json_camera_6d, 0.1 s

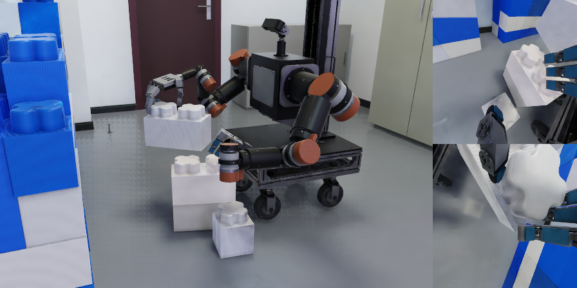R -252 -188 1959, 5 91 40, 99 -10 11, 68, tips -100 -43 147, -149 -181 138, -93 -158 141, -34 -119 110. L 32 92 1607, -49 84 24, -36 -44 82, 122, tips -103 42 146, -144 186 137, -115 202 136, -82 213 136. Camera 1041, 0 -94 -34
{"right": {"position": [-0.252, -0.188, 1.959], "rotation": [-0.136, -0.393, 0.909, 0.990, -0.096, 0.106], "gripper": 0.068, "thumb": [-0.100, -0.043, 0.147], "index": [-0.149, -0.181, 0.138], "middle": [-0.093, -0.158, 0.141], "ring": [-0.034, -0.119, 0.110]}, "left": {"position": [0.032, 0.092, 1.607], "rotation": [-0.790, -0.320, -0.522, -0.362, -0.444, 0.820], "gripper": 0.122, "thumb": [-0.103, 0.042, 0.146], "index": [-0.144, 0.186, 0.137], "middle": [-0.115, 0.202, 0.136], "ring": [-0.082, 0.213, 0.136]}}

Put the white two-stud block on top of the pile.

{"right": {"position": [-0.230, -0.177, 1.919], "rotation": [-0.222, -0.387, 0.895, 0.974, -0.126, 0.187], "gripper": 0.058, "thumb": [-0.100, -0.043, 0.147], "index": [-0.149, -0.181, 0.138], "middle": [-0.093, -0.158, 0.141], "ring": [-0.034, -0.120, 0.110]}, "left": {"position": [0.036, 0.105, 1.568], "rotation": [-0.789, -0.316, -0.527, -0.369, -0.443, 0.817], "gripper": 0.124, "thumb": [-0.103, 0.042, 0.146], "index": [-0.144, 0.185, 0.138], "middle": [-0.115, 0.202, 0.136], "ring": [-0.082, 0.212, 0.136]}}
